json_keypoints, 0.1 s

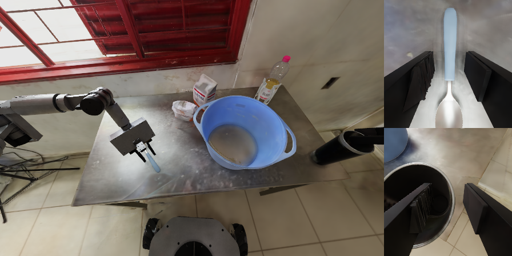R 556 -575 161, 41 40 -82, 64 -76 -5, 41. L 500 221 28, -30 -28 -91, -68 74 0, 40. Base. Head 3 57. Camera 298 1 579, 54 5 -84, 5 -100 -2
{"right": {"points": [506.9, -623.5, 259.5, 536.5, -551.9, 162.9, 575.6, -598.3, 159.6]}, "left": {"points": [536.6, 254.1, 137.6, 480.2, 243.0, 28.0, 520.7, 198.9, 28.1]}, "base": [0.0, 0.0, 0.000], "head": [0.050, 0.999]}

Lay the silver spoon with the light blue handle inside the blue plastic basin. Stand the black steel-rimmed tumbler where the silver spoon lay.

{"right": {"points": [507.2, -623.2, 254.2, 537.4, -552.1, 157.6, 575.7, -597.5, 154.5]}, "left": {"points": [537.8, 254.1, 133.1, 482.3, 242.0, 23.5, 521.3, 199.5, 23.7]}}
